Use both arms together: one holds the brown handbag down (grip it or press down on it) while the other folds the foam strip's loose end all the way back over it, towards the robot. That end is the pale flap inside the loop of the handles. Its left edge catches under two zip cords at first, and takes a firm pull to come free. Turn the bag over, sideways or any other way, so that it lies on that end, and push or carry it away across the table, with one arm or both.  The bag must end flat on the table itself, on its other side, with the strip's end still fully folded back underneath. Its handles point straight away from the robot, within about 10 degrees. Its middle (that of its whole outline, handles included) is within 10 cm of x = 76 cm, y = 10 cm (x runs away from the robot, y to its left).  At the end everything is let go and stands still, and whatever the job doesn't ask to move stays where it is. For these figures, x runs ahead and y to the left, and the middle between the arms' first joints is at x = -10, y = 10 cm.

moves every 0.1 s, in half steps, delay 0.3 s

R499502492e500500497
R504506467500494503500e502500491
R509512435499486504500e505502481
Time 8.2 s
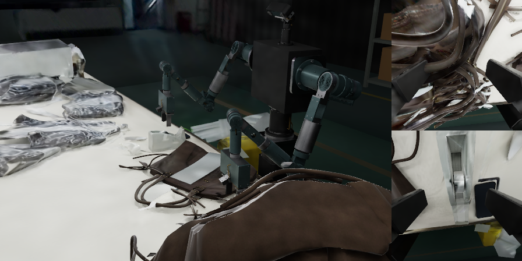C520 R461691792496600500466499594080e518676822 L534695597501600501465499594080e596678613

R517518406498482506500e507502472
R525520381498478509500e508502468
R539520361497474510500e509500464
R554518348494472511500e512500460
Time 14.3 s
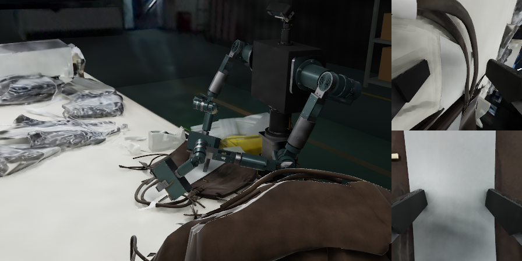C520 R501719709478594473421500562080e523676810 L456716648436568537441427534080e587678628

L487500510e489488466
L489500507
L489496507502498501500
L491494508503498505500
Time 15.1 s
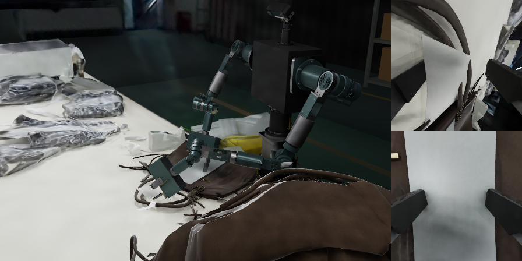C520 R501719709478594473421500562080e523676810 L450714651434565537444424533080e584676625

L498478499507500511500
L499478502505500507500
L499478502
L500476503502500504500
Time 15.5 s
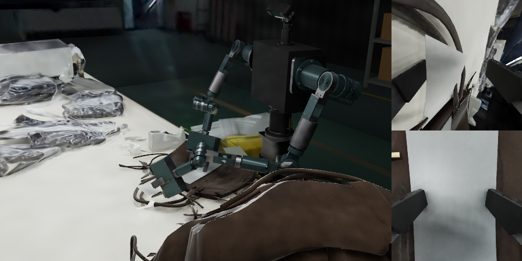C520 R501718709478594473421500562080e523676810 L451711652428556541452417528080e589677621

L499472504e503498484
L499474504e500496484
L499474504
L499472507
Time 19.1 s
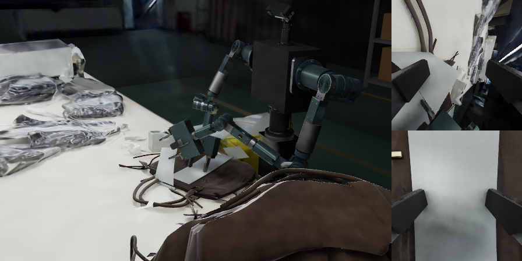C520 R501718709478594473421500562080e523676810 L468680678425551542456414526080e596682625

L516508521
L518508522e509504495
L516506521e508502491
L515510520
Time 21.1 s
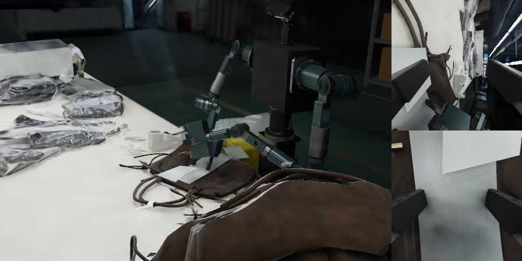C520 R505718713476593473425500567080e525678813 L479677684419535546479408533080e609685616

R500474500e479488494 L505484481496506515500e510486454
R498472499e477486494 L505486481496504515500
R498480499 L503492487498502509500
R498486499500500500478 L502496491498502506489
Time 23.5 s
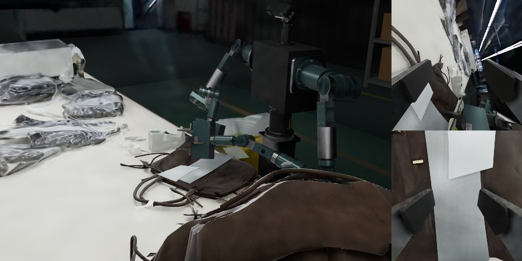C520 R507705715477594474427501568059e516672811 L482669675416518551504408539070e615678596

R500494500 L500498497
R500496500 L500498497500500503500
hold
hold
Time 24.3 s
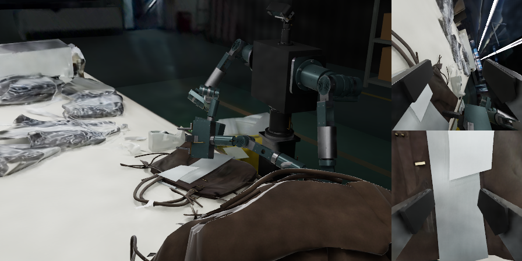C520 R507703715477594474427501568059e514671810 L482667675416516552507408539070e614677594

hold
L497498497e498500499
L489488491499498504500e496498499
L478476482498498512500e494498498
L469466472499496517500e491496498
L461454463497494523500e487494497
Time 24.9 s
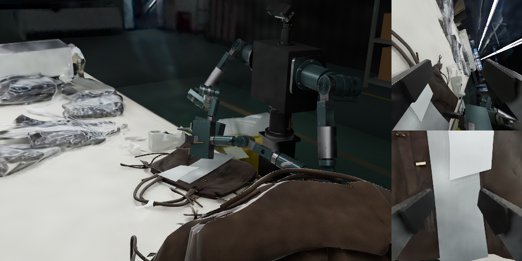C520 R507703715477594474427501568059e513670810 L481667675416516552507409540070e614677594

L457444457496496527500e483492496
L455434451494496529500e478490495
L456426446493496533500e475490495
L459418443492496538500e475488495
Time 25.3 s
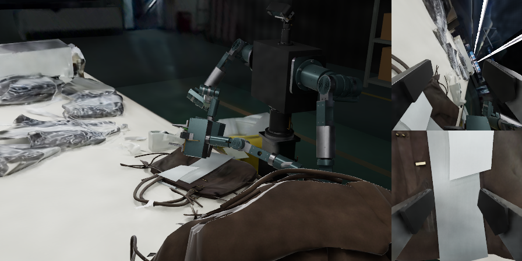C520 R507703715477594474427501568059e513670810 L474659668413504549520411542070e612676594

L464414440490496538500e473486496
L471410440488498540500e471484494
L478410441488500540500e470484496
L487410440487500541500e468482495
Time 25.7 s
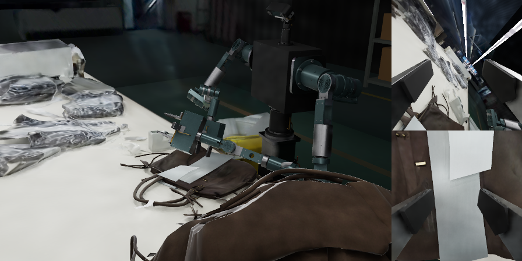C520 R507703715477594474427501568059e513670810 L465642656414483548542423548070e607674593

L497416443484502541500e468480495
L506424448483504540500e468480495
L513430449482506537500e467478496
L521438452481508536500e467478496
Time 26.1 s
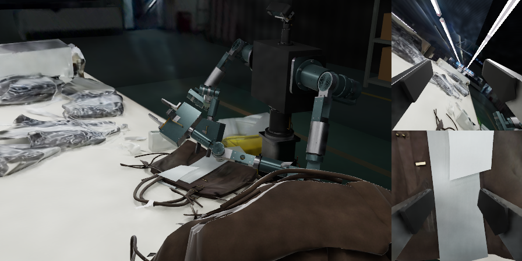C520 R507703715477594474427501568059e513670810 L462620642425459552566448554070e600669591

L525448456481508536500e467476496
L532458461481510533500e470476496
L536466462482510529500e470476496
L539476465481512526500e473476496
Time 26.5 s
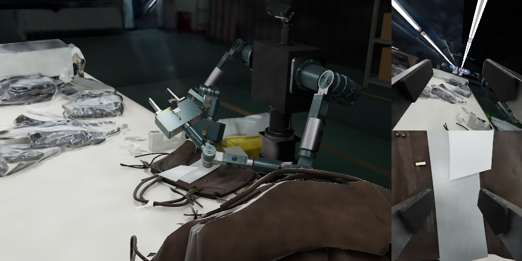C520 R507703715477594474427501568059e513670810 L467608634440449562579474555070e594665590

L542484467481514523500e471476497
L542488467484512520500e474476500
L545494470485514519500e477478499
L548500472486516517500e477478499
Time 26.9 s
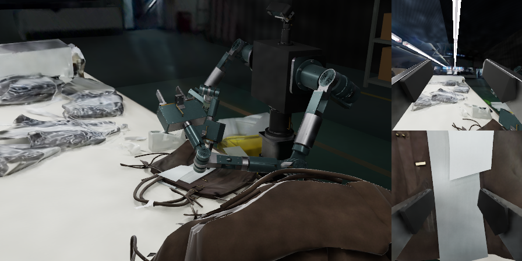C520 R507703715477594474427501568059e513670810 L476602627459448575588500548070e587660590

L546502473489514514500e478478498
L543504476490514512500e482480500
L542506477491514511500e482480500
L538506479495514509500e484482500
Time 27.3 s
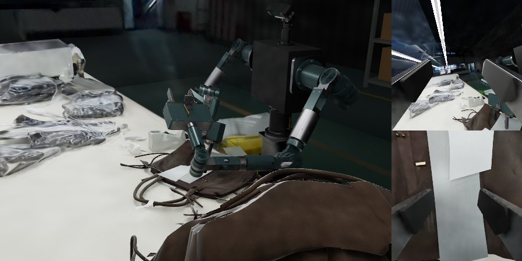C520 R507703715477594474427501568059e513670810 L487602620475453585592518536070e582655589

L534506484495512509500e487484500
L530506486495510506500e489486501
L523504488496508505500e492490501
L515502491497506503500e493492499
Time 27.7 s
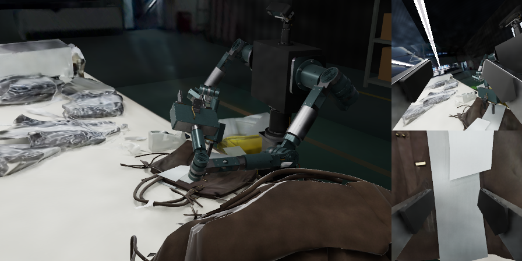C520 R507703715477594474427501568059e513670810 L496604616489457590593527525070e578651589

L508500496e497496500
Le500500500
hold
hold
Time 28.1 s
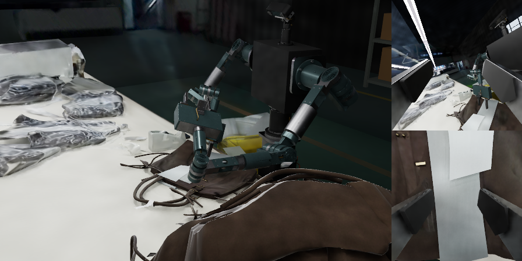C520 R507703715477594474427501568059e513670810 L500605614495459591593530519070e577649589

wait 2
R495500496e499498494
R481500482500496503500e499498489
R465500464498490506500e500496482
R449498448496486507500e499494476
R436498440497484510500e500492469
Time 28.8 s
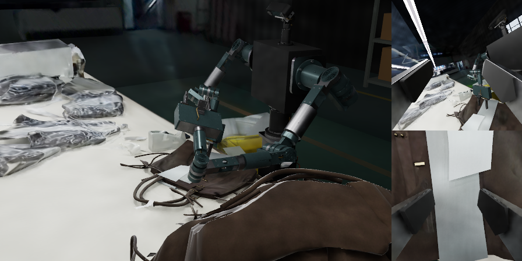C520 R506703714476594474426500568059e513670810 L501604614495459591593531519070e577649589

R426498432496480515500e501492464
R419500429496478517500e500490462
R412502431499476517500e501488457
R411502432500474518500e503486456
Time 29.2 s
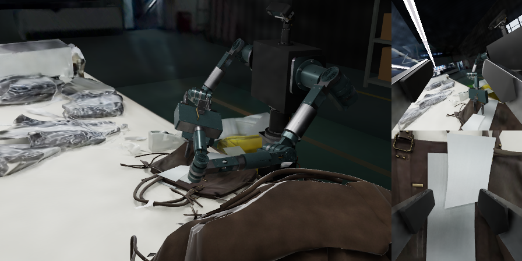C520 R493703702473591469419496558059e513668804 L501604614495459591593531519070e577649589

R413502436501476521500e503484456
R416506442504476521500e503484456
R424508448505474519500e503482458
R434508454505476519500e505484463
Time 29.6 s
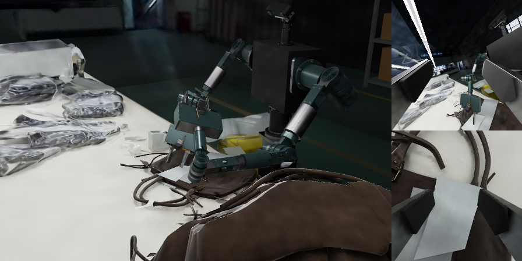C520 R474704687466586462411483541059e513666796 L501604614495459591593531519070e577649589

R445510463506478518500e504486467
R457510470506480515500e504486473
R465510477506484512500e503490477
R478508482504490508500e504492483
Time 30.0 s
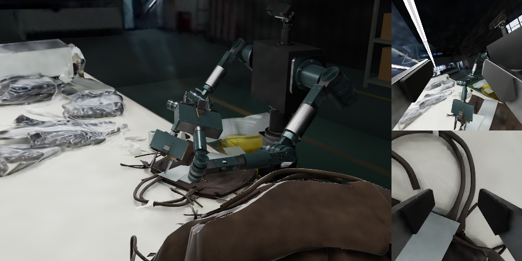C520 R457706677460582458408467522059e514662787 L501604614495459591593531519070e577649589

R489504488501494506500e502496491
R495502496e501500498
hold
hold
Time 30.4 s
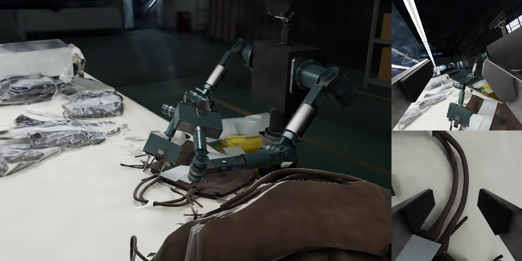C520 R451708672458580456410459512059e514660782 L501604614495459591593531519070e577649589

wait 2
R499504494498498499500e500498497
R498518480497492497500e497494495
R495532465491486498500e495488491
R487538459486486499500e493486489
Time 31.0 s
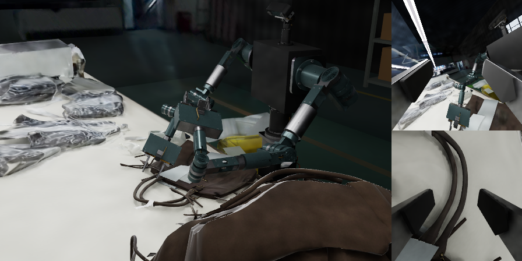C520 R450708671458579456410458511059e514660782 L501604614495459591593531519070e577649589

R478542464486488499500e493484487
R469538472484492500500e491482485
R465532482486498501500e493484489
R467524493489502504500e495488491
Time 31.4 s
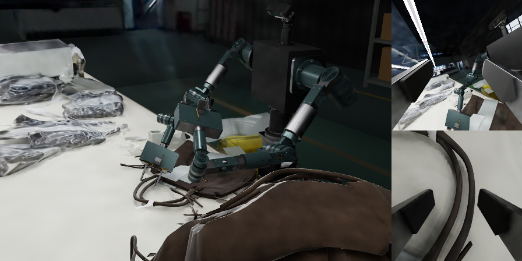C520 R448715664464575445409459505059e513658780 L501604614495459591593531519070e577649589

R479516501495502503500e497494495
R493508502e498496499
hold
hold
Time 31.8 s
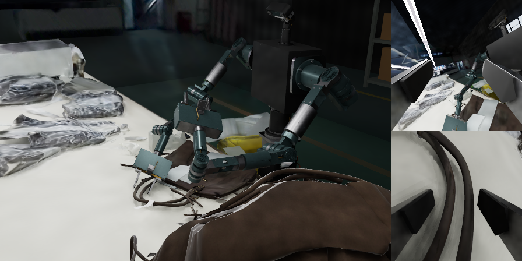C520 R441720660463568437409458508059e512655778 L501604614495459591593531519070e577649589

hold
hold
R501502498500500500484
R500504497500500500484
R498504499500500500494
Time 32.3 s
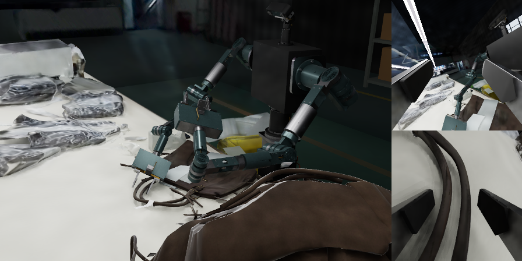C520 R440720660463568437410458508059e512654778 L501604614495459591593531519070e577649589

R498502496
R498504496
R500502497500500500460
R500500500500500500460
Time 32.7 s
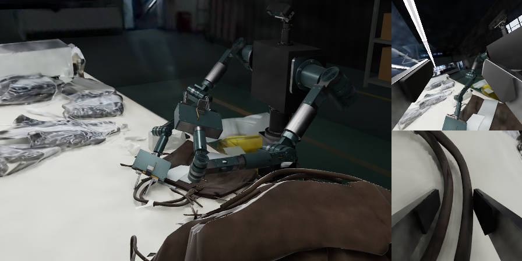C520 R440721659463568437410458508043e512653777 L501604614495459591593531519070e577649589

R500500500500500500464
R500500500500500500465
R501500498498500499465
hold
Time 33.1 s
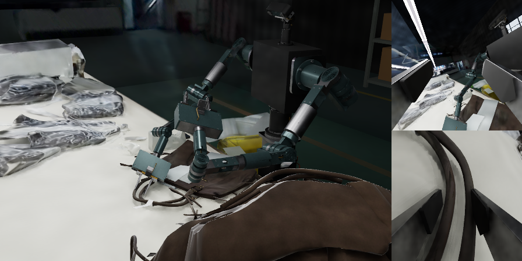C520 R440721659463568437410458507036e512653776 L501604614495459591593531519070e577649589

hold
hold
hold
R500488500499500502490
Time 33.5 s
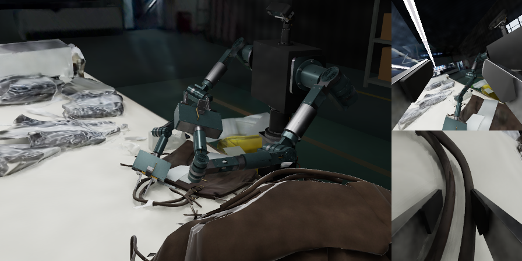C520 R440721659463568437410457507035e512653776 L501604614495459591593531519070e577649589

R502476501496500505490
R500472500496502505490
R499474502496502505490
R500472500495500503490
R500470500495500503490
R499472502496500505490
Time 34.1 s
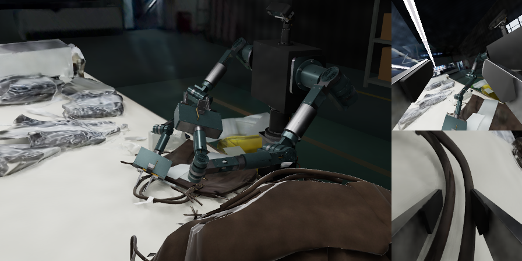C520 R441717659461566436411455508035e512655779 L501604614495459591593531519070e577649589

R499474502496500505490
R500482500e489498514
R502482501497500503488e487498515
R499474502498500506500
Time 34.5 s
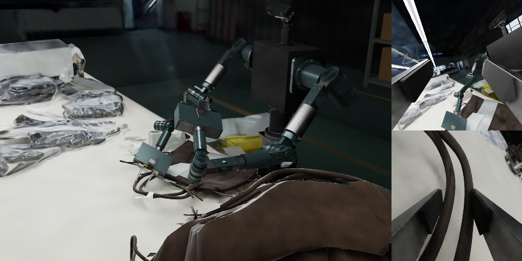C520 R441711659459563434413452509024e512658783 L501604614495459591593531519070e577649589

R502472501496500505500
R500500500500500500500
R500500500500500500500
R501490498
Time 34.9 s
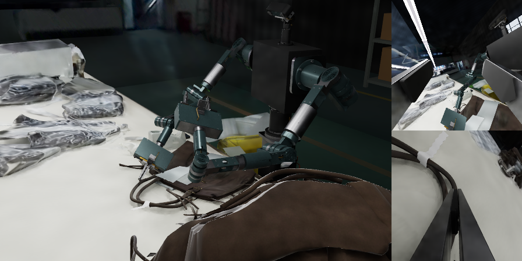C520 R441705659457559432414451512000e510658785 L501604614495459591593531519070e577649589

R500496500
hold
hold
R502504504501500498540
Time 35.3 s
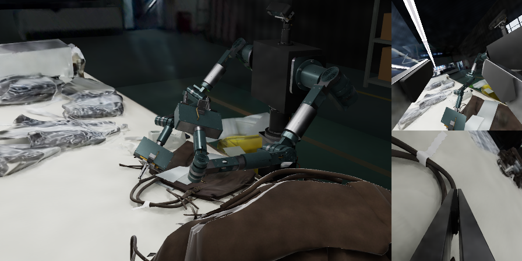C520 R441706660456559432414451512000e510659786 L501604614495459591593531519070e577649589

R502508510504500495540
R502508510504502495539
R501506508503502497518
R501504508503500497500
R501506508
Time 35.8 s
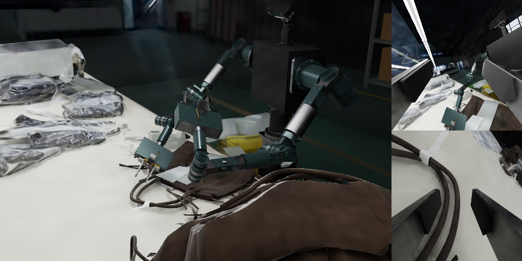C520 R442706660458561433413452512047e510659786 L501604614495459591593531519070e577649589

R501506506504500498500
R502504507
R502502504501502498500
R502504504
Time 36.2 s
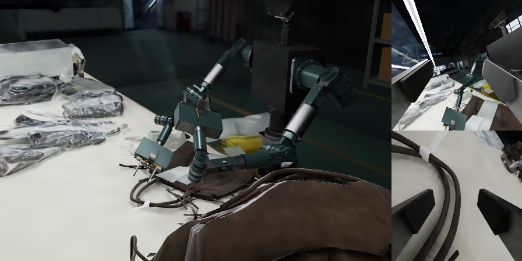C520 R442708662459563435412454511058e510659787 L501604614495459591593531519070e577649589

R502504504501500498500e491492505
R501504506e489490504
R499502504503500500500
R499502504
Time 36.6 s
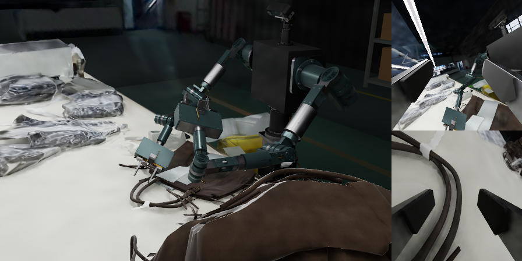C520 R443708663459565436411455511058e510658787 L501604614495459591593531519070e577649589

R500500503
R500502503501500498500
R500504503
R502504504501500498500
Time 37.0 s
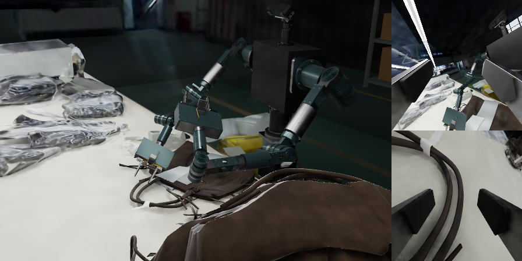C520 R443709664459566437411456511058e508658788 L501604614495459591593531519070e577649589

R501502506
R499502504501500498500
R500504503
hold
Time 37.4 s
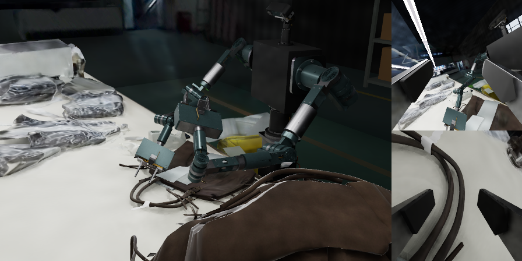C520 R443710665460567437411457511058e508658788 L501604614495459591593531519070e577649589

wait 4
R498504496e499494492
R493518487501500498500e499486479
R485530477e499474463
R483538476e501470457
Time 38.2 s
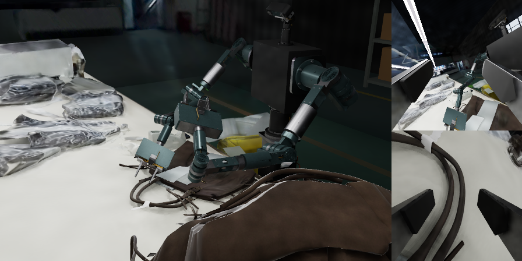C520 R443710665460568438410457511058e508657788 L501604614495459591593531519070e577649589

R485538480e504468457
R487532487e505472463
R491522495500502500500e502482476
R497508497e500492490
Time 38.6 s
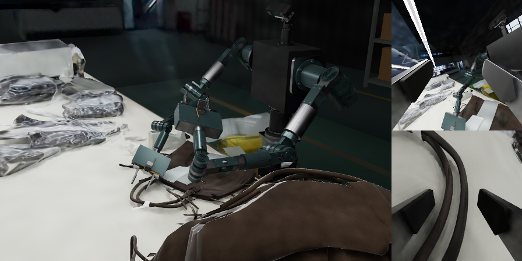C520 R439719661461568439410458511058e508652781 L501604614495459591593531519070e577649589

hold
hold
hold
hold
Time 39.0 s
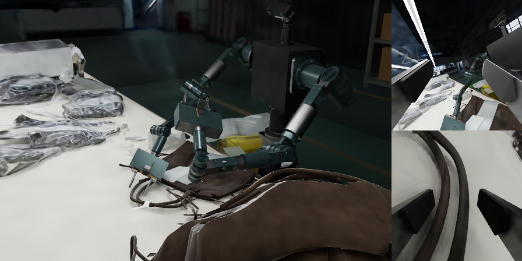C520 R437720660460568438410458512058e508649777 L501604614495459591593531519070e577649589

R501502498500500500484
R498504499500500500484
R500504497500500500495
R500504497
hold
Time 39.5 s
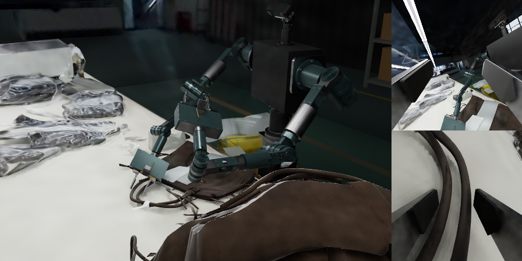C520 R437721660460568439410458512046e508649776 L501604614495459591593531519070e577649589

R500502500501500498460
R500502500501500498460
R498500499500500500465
R500500500500500500465
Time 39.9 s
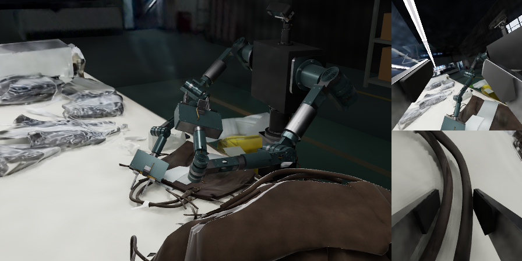C520 R437721659460568438410458512040e509648775 L501604614495459591593531519070e577649589

R500502500500500500465
hold
hold
hold
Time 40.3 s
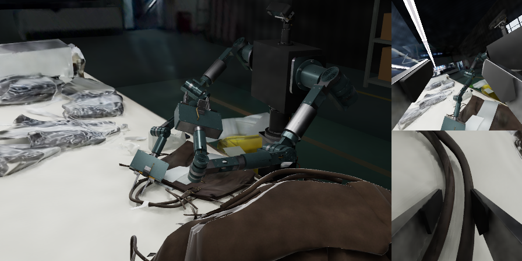C520 R437721659460568439410458511035e509648775 L501604614495459591593531519070e577649589

hold
R500494500
R502486501499500502490
R500482500497500503490
R499480502497500503490
R500478500496500505490
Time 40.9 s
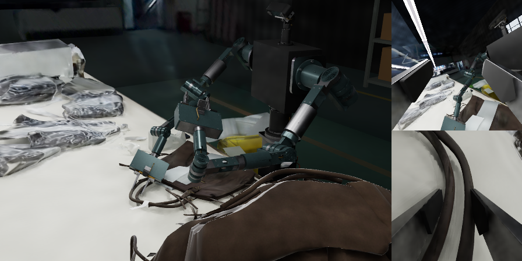C520 R437721659460568438410457511035e509648775 L501604614495459591593531519070e577649589

R498476499496500505490
R500476500497502503490
R499476502496502505490
R498486499
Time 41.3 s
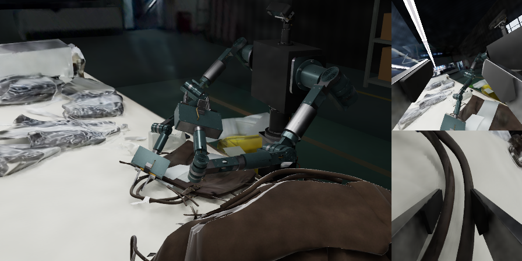C520 R438716659458565437412455512035e508651780 L501604614495459591593531519070e577649589

R498496499
hold
hold
hold
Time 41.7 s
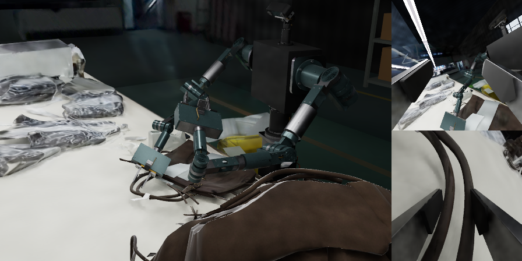C520 R438714659457564436413453513035e507652782 L501604614495459591593531519070e577649589

R501486498499500502490
R500474500497500503490
R500472500496500505490
R502472501496500505490
R502472501496500505490
R499472502496500505490
